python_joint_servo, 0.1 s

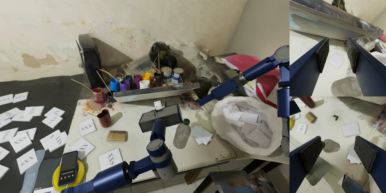R joints -45 65 91 -90 57 117 -19, 575 -281 303, 23 48 -85, 65 -72 -24, 57. L joints -100 -124 163 -76 58 77 -86, 569 -90 275, 90 -18 -40, 0 -91 41, 30. Torso joints 554. Base. Camera 115 -3 744, 74 0 -67, 0 -100 0
right.servo_j([-0.786, 1.141, 1.586, -1.573, 0.993, 2.037, -0.334])
right.gripper.move(0.057)
left.servo_j([-1.744, -2.159, 2.837, -1.329, 1.008, 1.339, -1.498])
left.gripper.move(0.030)
torso.move(0.554)
base.move(0.000, 0.000, 0.000)

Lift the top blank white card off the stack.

right.gripper.move(0.058)
base.move(-0.002, -0.010, -0.007)
